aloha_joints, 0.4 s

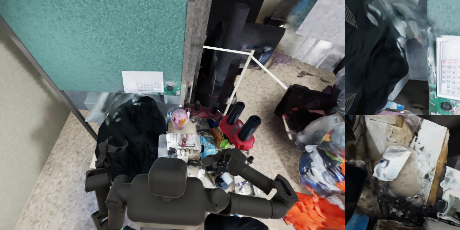R joints 89 -85 -74 -145 -5 26 72, 249 -271 38, -10 21 -97, 94 34 -2, 89. L joints 23 10 49 -159 28 61 -35, 373 343 188, 94 -24 -26, -25 -97 0, 94. Camera -129 -23 1232, 56 2 -83, 6 -100 1
[0.407, 0.166, 0.855, -2.780, 0.495, 1.066, -0.612, 1.00, 1.548, -1.482, -1.287, -2.528, -0.092, 0.461, 1.249, 0.95]

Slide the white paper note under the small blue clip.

[0.407, 0.166, 0.855, -2.780, 0.495, 1.066, -0.612, 1.00, 1.553, -1.514, -1.287, -2.507, -0.052, 0.279, 1.304, 0.95]
